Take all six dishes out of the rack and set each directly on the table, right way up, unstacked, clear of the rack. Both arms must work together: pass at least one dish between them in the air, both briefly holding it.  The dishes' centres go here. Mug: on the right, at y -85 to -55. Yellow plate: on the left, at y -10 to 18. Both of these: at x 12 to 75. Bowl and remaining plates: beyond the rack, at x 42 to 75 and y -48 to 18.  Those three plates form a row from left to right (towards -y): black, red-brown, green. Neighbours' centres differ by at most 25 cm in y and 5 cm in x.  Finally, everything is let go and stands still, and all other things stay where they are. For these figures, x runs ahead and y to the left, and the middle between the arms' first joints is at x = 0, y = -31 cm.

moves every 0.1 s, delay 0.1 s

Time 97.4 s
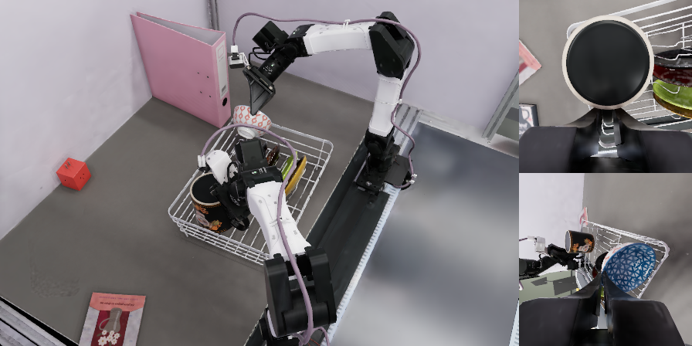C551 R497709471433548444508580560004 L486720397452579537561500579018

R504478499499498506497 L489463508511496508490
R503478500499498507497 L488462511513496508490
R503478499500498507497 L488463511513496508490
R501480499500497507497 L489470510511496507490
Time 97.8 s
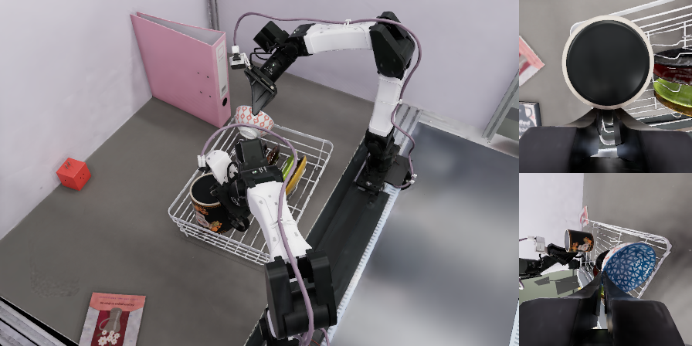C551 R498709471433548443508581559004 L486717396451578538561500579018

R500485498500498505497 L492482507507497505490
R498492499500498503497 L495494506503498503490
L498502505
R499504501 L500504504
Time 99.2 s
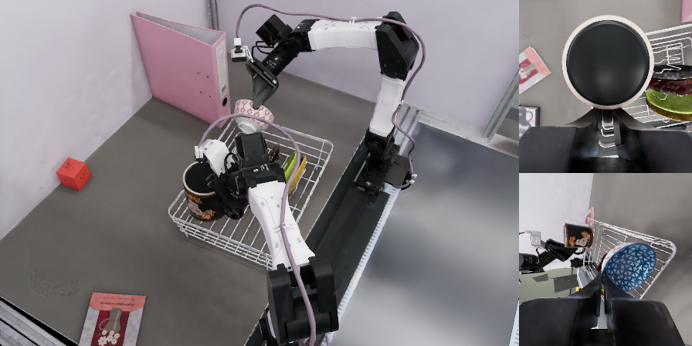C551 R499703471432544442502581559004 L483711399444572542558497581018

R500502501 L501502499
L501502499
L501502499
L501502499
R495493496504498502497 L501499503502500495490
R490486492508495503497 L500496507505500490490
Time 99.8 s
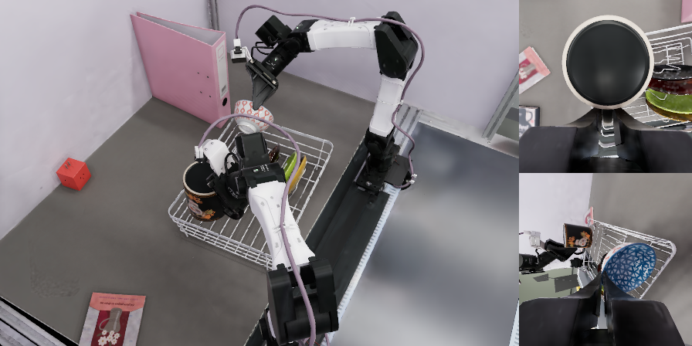C551 R498704471432544441502581559004 L483711399444572542558497581018

R482478488514491506497 L500491513508500484490
R477476484518488507497 L499485518511499479490
R476483485521486507497 L500479522513499476490
R477492490523487505497 L503477523515500475490
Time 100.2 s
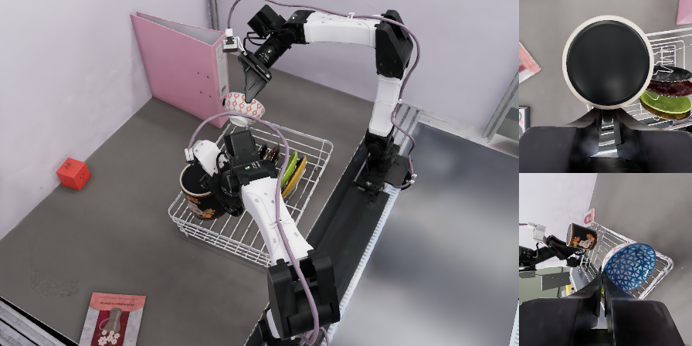C551 R492695469433546442491573568004 L481710401452576545555486582018

R478503497524488504497 L506479520514501473490
R478510502526488504497 L508481518514502472490
R477516504527488504497 L508481517513502471490
R476519506527487504497 L508479518514503471490
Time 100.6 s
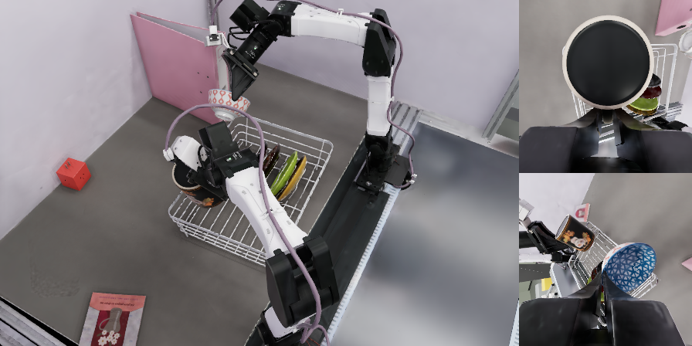C551 R484693467437553444477556579004 L479706407466578552546465582018

R475522509528486504497 L509477519515503470490
R475525511528486504497 L509476519516503470490
R474528513528485503497 L510475518516504469490
R475531513528485503497 L511474518516504469490
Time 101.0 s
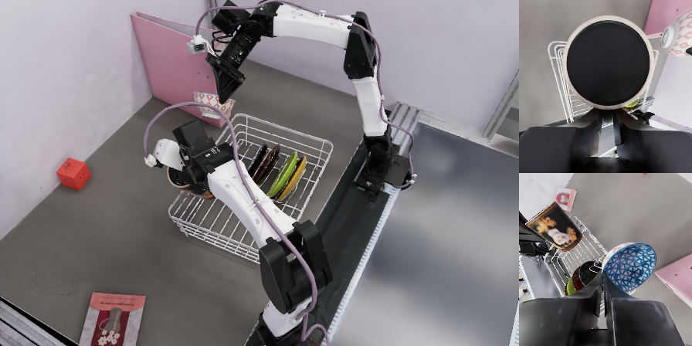C551 R475698470442563449464536586004 L476704411481579559532448580018

R474532514529484502497 L511472518516505469490
R475534515529484502497 L511471517517505468490
R475534517529483502497 L512469517517506468490
R476535518529483502497 L512468516518506467490
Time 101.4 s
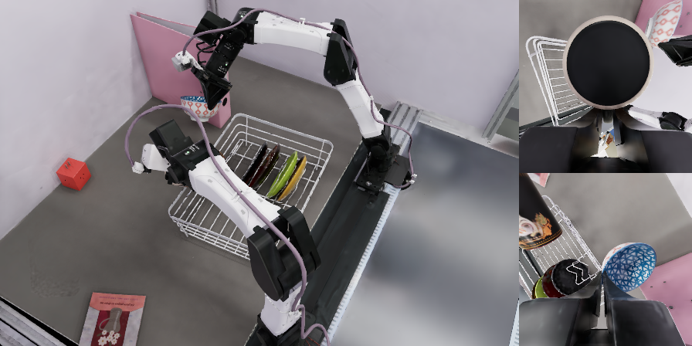C551 R467708473447573457450515586004 L473702415496575566515435575018

R477535520529483501497 L512466515518507466490
R477536520529484500497 L513464515519507466490
R478536521529484500497 L512462514519508466490
R479536521528484500497 L512460513519508466490
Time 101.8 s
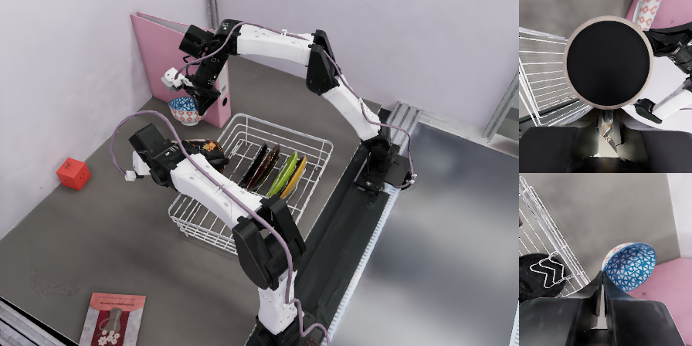C551 R459719478453582467437496578004 L471700419511568572496428569018

R482537522527486499497 L512459512519509468490
R482536522525487499497 L512459510519509470490
R487524517520491499497 L514461506517510476490
R489522515517493500497 L516463502516510482490
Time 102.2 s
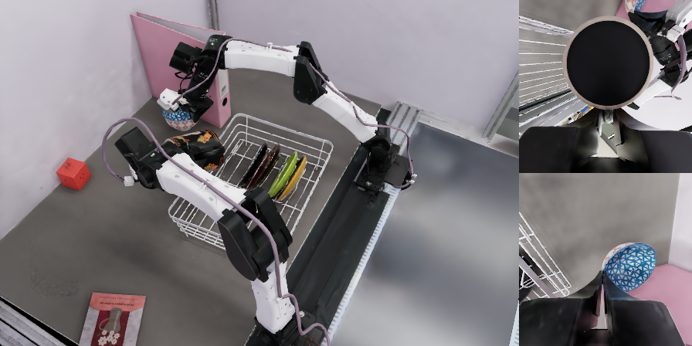C551 R454732484459588477427483567004 L469698423523560577479426564018

R491518512514495500497 L517465500514510486490
R492518511513495501497 L517467498513509489490
R492516508510497501497 L517468497513509489490
R494521505508498500497 L516469497512509490490
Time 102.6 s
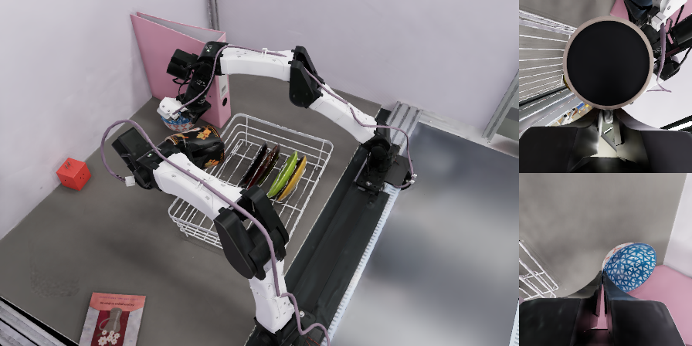C551 R453737487460590483424478561004 L469697424526556578475425562018

R495520503506499500497 L516470497512509491490
R496520502506499500497 L516473497511509491490
R496518502506499500497 L517479497509508491490
R496515502506500501497 L517485497507507491490
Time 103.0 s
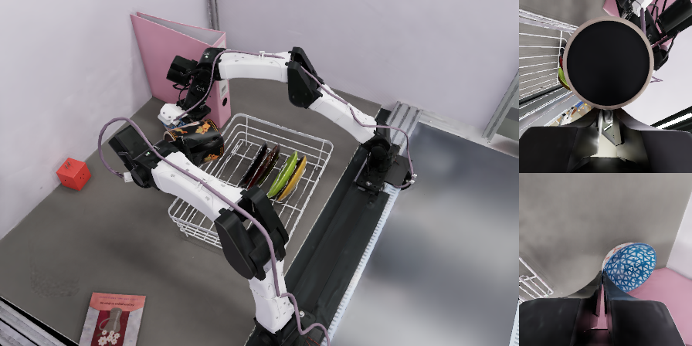C551 R453742488462591484423478560004 L469692424528551581475422558018

R495513502505500502497 L514489497505506493490
R496514501505500501497 L512491497504505494490
R496509501505500502497 L510493497503504495490
R497506501505500502497 L507495498502503497490
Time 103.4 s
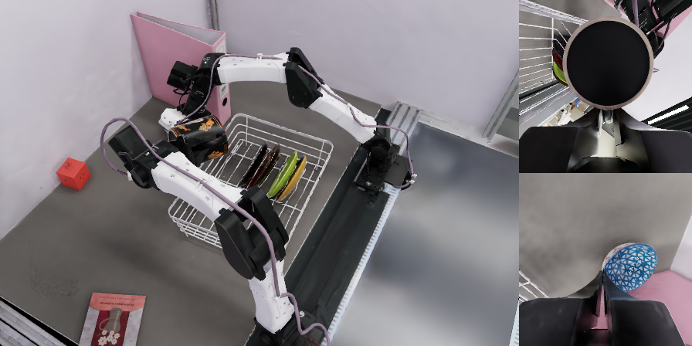C551 R452745488461591485423477559004 L472690424534547582473421556018

R498505501505500501497 L505497498
R502504499504500499497 L503499499
R505503498503500498497
R505503499503500498497
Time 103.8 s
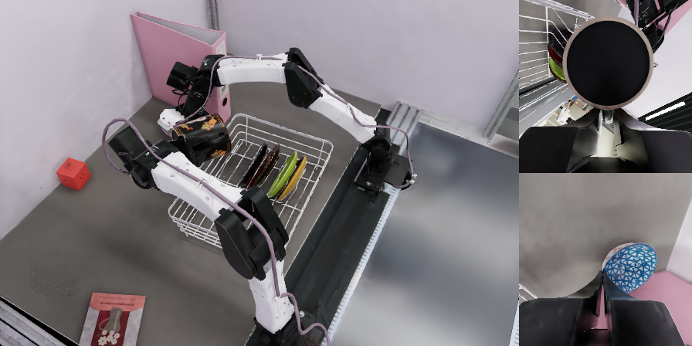C551 R450746489459590486423474559004 L473689424537545582472421555018

R505503498503500498497
R505503498503500498497
R505503499
R505502499
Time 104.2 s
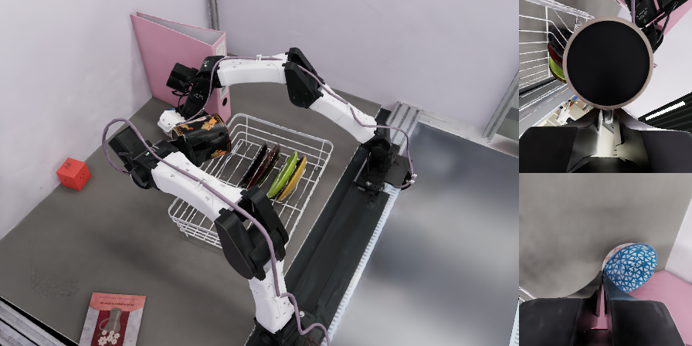C551 R450746488458590488423472558004 L473689424537544582472421555018

R505502499
R505502499
R505502500
R505502499
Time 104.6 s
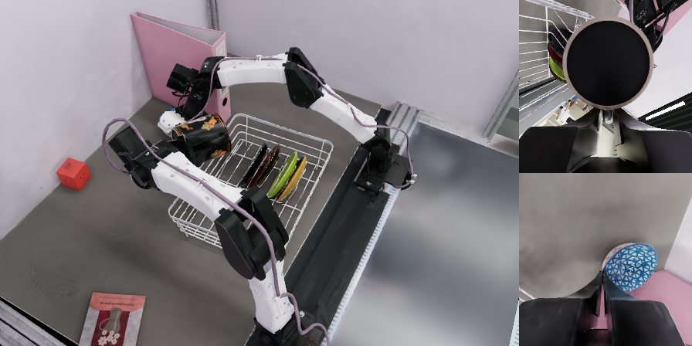C551 R450746488458590489423472558004 L473689424537544582472421555018

R505502499
R505502499
R504502500 L499502500
R503501500 L499503500
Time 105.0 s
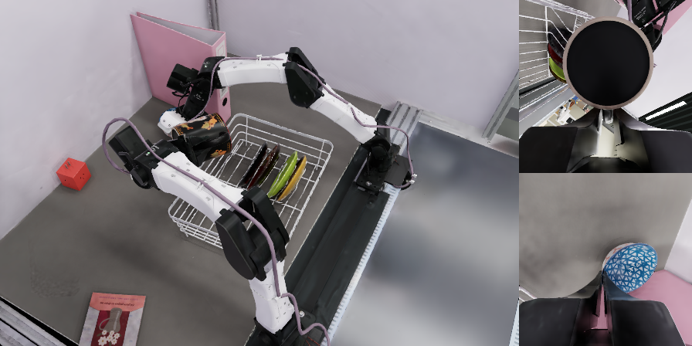C551 R450746488459590489423472557004 L473689424537544582473421555018

R503501500 L499502500
R502501500 L499502500
R502501500 L499502500
R502501500 L499502500
R502501500 L500502500
R502501500 L500502500
R502501500 L499502500
R502501500 L499502500
R502501500 L499502500
L500502501
hold
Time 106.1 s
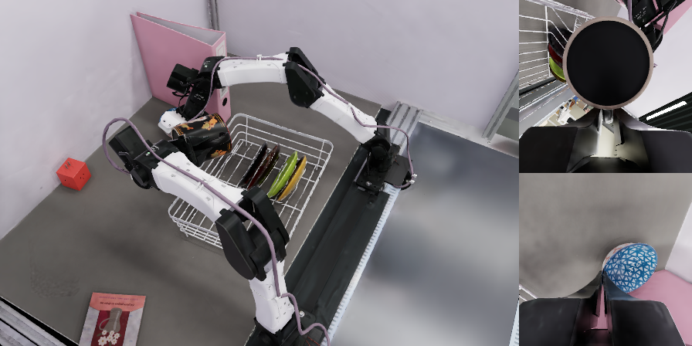C551 R451746488459591489423472557004 L473689424537544582473421555018

R501501500500501499527
R501501500500501499527
R499501500500500500524
R489497502500500505500
R490489503500500506500
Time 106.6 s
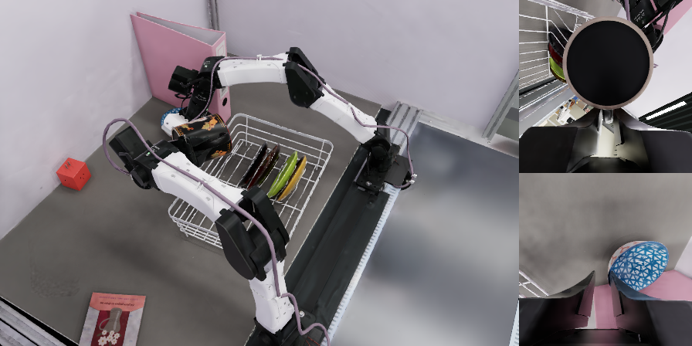C551 R455748488465593488421478558030 L473689424537545582473421555018

R493483504500500506500
R499471505500500506500
R504459507500500506500
R510446506500500506500
R514436505500499507500
R516433504499497510514
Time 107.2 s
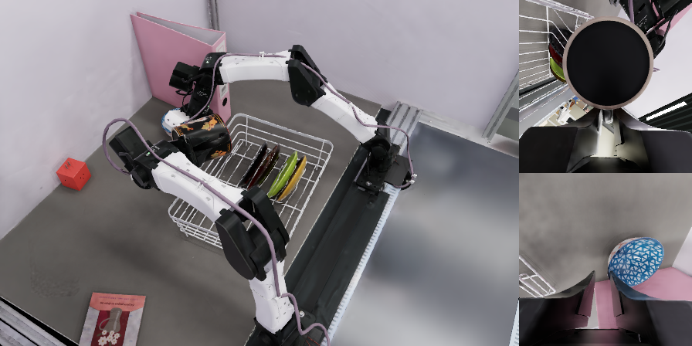C551 R457742487465593488421478558030 L473689424536545582473421555018

R517437502499495512514
R517443496497492515510
R514446492497490518500
R509447487496487524500
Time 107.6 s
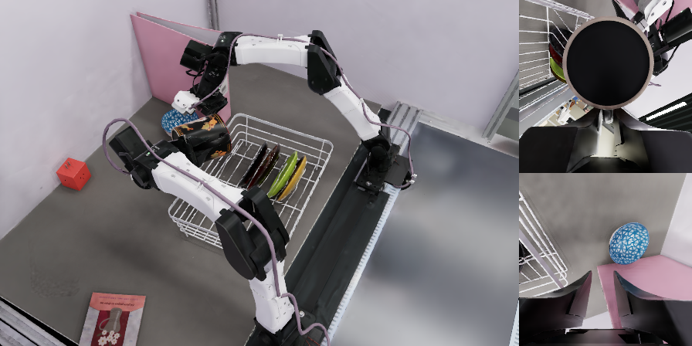C551 R464727487461591486421475556044 L473689424536545582473421555018

R504445485496485530500
R501447483497484534500
R497447482497483537500
R494450480499483538500
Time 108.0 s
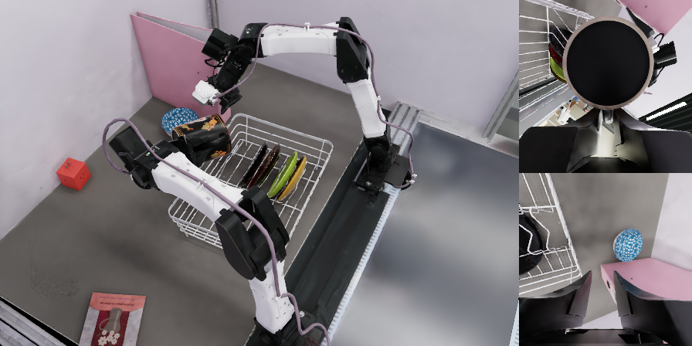C551 R473717482449583477421465550044 L473689424536545582473421555018

R492452478500483538500
R493454477502483538500
R494454476503483539500
R495454474503483539500
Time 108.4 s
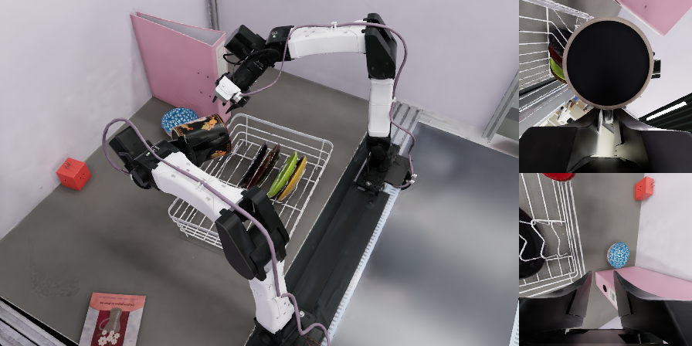C551 R477710476433567468426447541044 L473689424536545582473421555018

R496453474504483540500
R497452473505483540500
R499452471505483540500
R501452468506483540500
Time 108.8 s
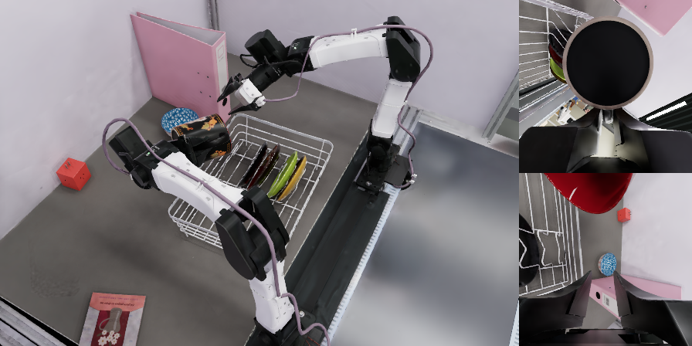C551 R480705470422549460438429533044 L473689424536545582473421555018

R503452466506483540500
R505452466507483540500
R506452467507484539500
R504457475506487533500
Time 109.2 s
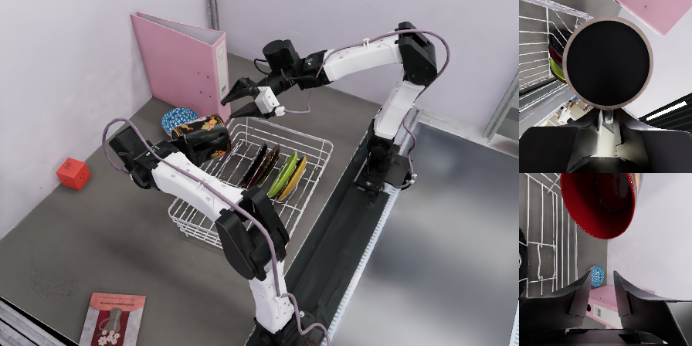C551 R483700462418532452453416525044 L473689424536545582473421555018

R504458478506489530500
R505461480506490528500
R507465480506491526500
R508469481505491524500
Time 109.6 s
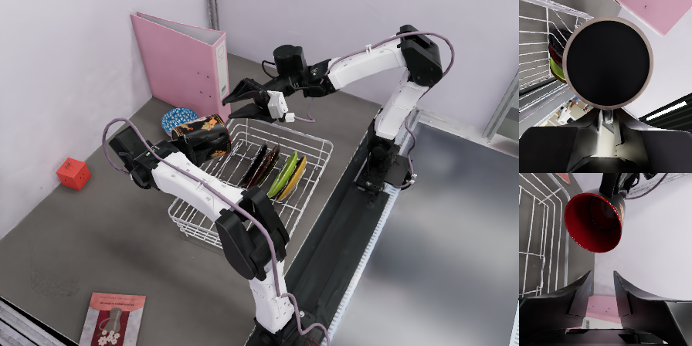C551 R484694455418515444470406518044 L473689424536545582473421555018

R507470484505493522500
R506472486504494520500
R507474487504494519500
R507476487504494518500
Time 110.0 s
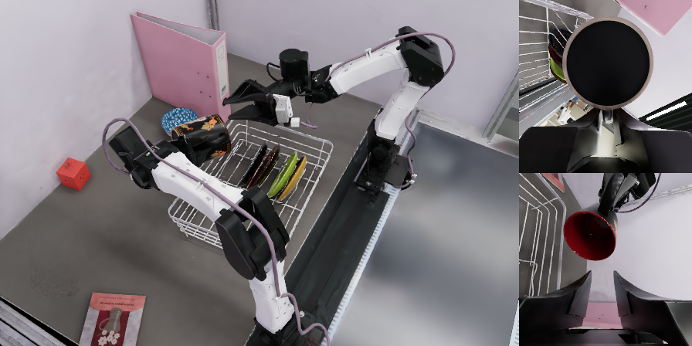C551 R485691452420507440481403515044 L473689424536545582473421555018

R508477488504495517500
R507479489504496515500
R505482492503497513500
R505484495503497511500
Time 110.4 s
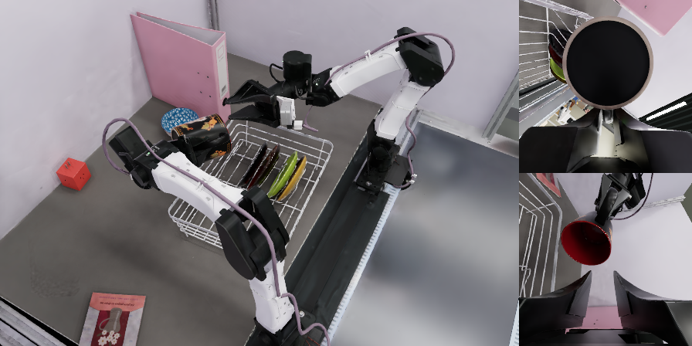C551 R486689449422502437487402513044 L473689424536545582473421555018

R504485496502498510500
R504487497502498508500
R504488497502499508500
R503489497502499507500
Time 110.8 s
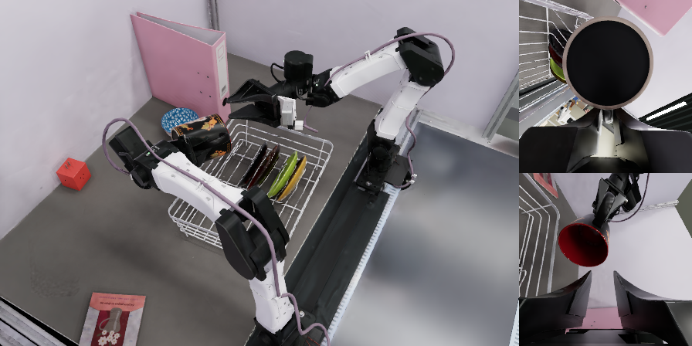C551 R486687449423499437490401513044 L473689424536545582473421555018

R503490498502499506500
R502492499501499505500
R501495499
hold
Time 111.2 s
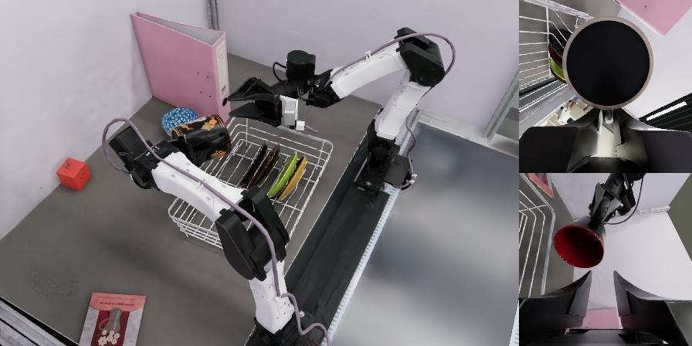C551 R487685448424496436496401511044 L473689424536545582473421555018

hold
R499502501
R499503501
R499503501
R499503501
R499503501
R499503501
R499503501
R499503501
R499503501
R499502501
R499502501
R499502500
R499502500
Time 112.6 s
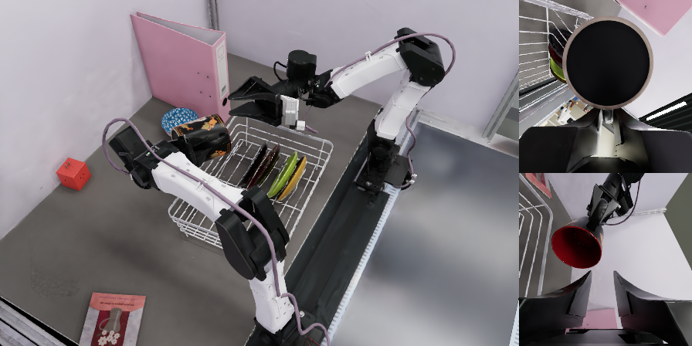C551 R487684448424495435497401511044 L473689424536545582473421555018

hold
hold
hold
hold
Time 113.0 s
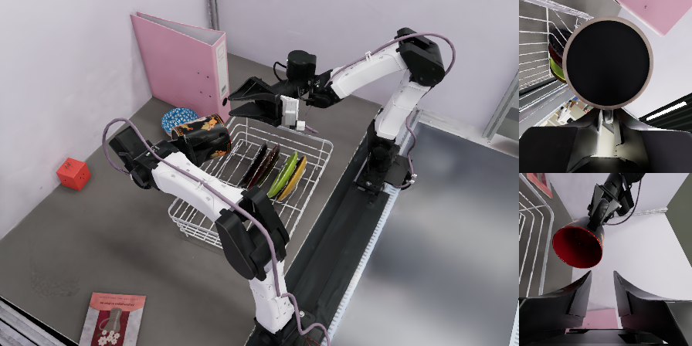C551 R487685448424496435497401511044 L473689424536545582473421555018

hold
R494501496
R488502492499499501500
R481501487499498503500
R477494484498498506500
R475483484499499508500
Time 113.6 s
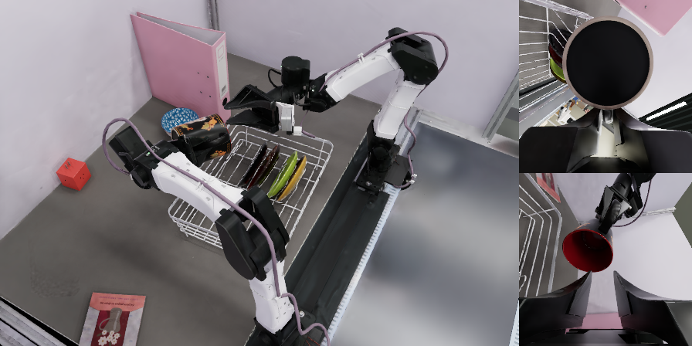C551 R484691445425499433491401511044 L473689424536545582473421555018

R478474485499501509500
R483472489499502509500
R485473488499501509500 L503500500
R487474487500500508500 L506500501
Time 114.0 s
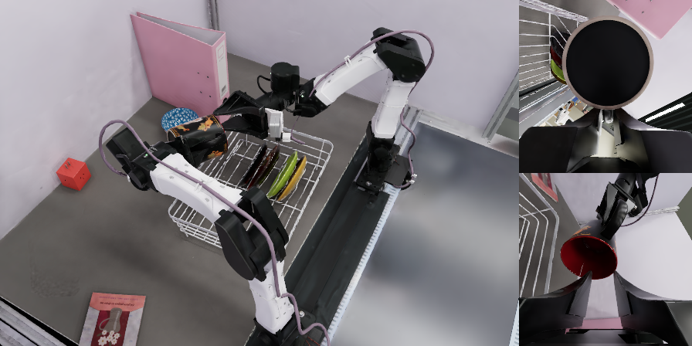C551 R478691442424498435492401512044 L471689423534545583472421555018

R488474485500499508500 L507500501
R490474483500498508500 L508499501501503499490
R492476483500497508500 L509499501501503499490
R492483491500499506500 L504499499
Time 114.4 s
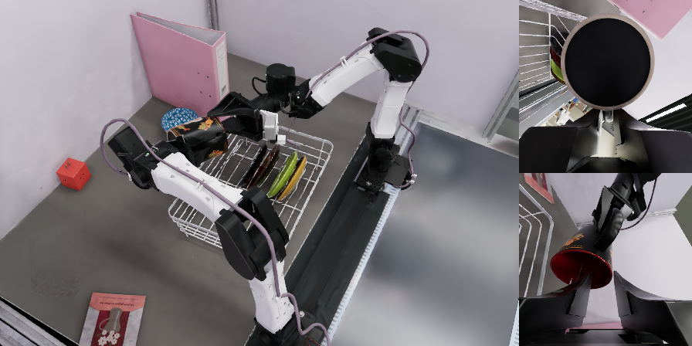C551 R475689438425497433494401512044 L472689424535546582473421555018

R491484495500501506500 L499499497
R492482495500501506500 L497497497
R494481497500501506500 L497497497
R496481499500501506500 L497497497
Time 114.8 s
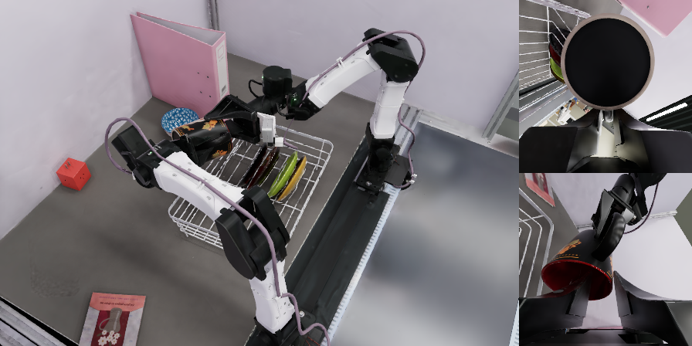C551 R474689436426497433493401512044 L474690424536546581473422556018

R496483501500502506500 L499497498
R497484501500502506500 L500498499
R497484501500502506460 L502498500
R497485500500501505460 L502498500
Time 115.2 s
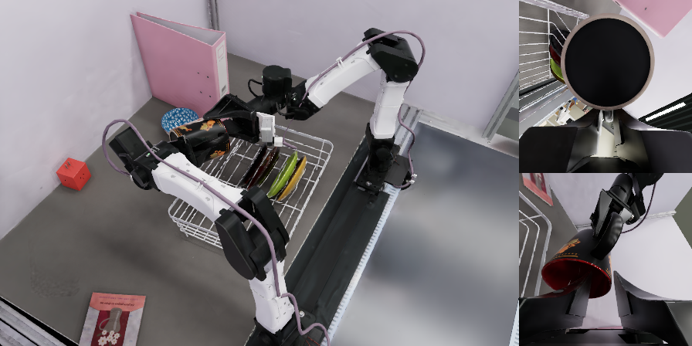C551 R473688436426496433494401512038 L473690424536545582472421555018

R498488499500500504468 L501498500
R499498499499500500495
R500499500499500499495
R500499500499500499495
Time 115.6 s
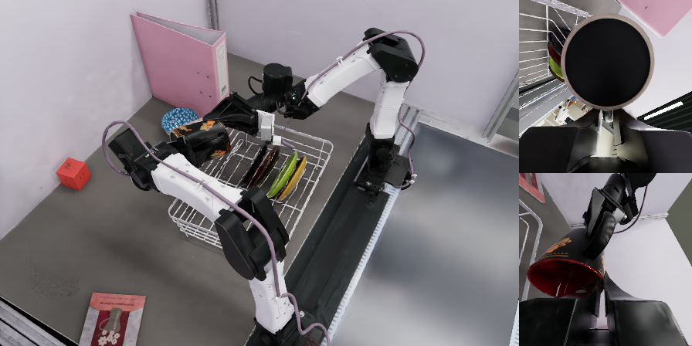C551 R473685436426493433499401511006 L473689424537544582471422555018

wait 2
L499499501500500502520
L499499501500500502520
L499499500500500502519
R501491500501500505495 L498502501
R502486499502499508495 L496499495497498498500
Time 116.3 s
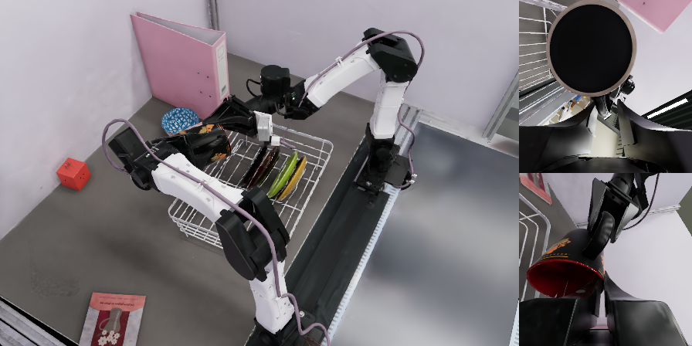C551 R472689437424497435492401514006 L473689423537543582475419553038

R503485498502498508495 L493496489497498498500
R503486498502498508495 L489491479497498498500
R502488498502498507495 L486488470496498497500
R507490507502501501495 L483488463497500499500
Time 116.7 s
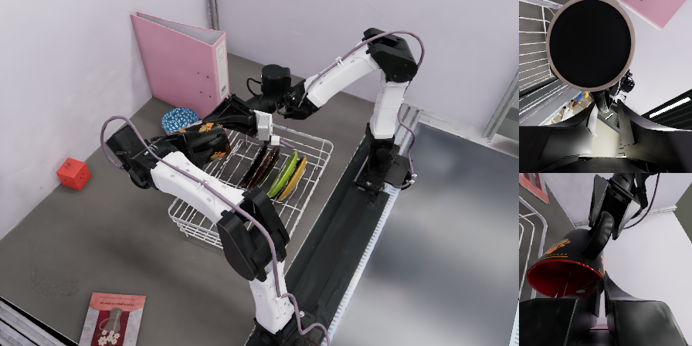C551 R472687437424495435495401514006 L472685421537543582477418553038

R512491515502504496495 L484491460498502500500
R519491527501509490496 L492503470499508503487
R526481538501513489496 L502522480497514503487
R530471548501517490496 L508537493495517504491
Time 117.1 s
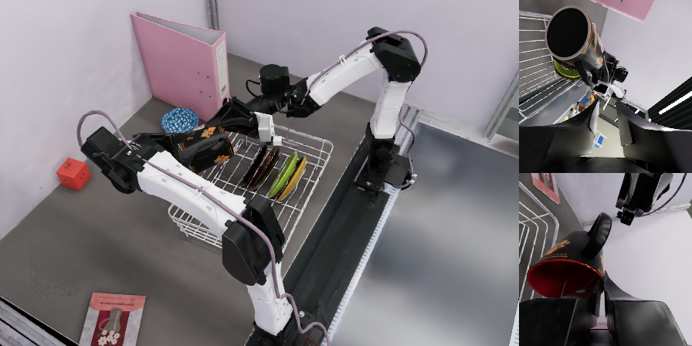C551 R474691438424504435484402512005 L467674412533540586490412545030

R531471552501519490496 L509544500495519505500
R529479551501520487496 L512544505496519506500
R527485549500520485496 L513541507497520508500
R527485547500519485496 L513541509498519509500
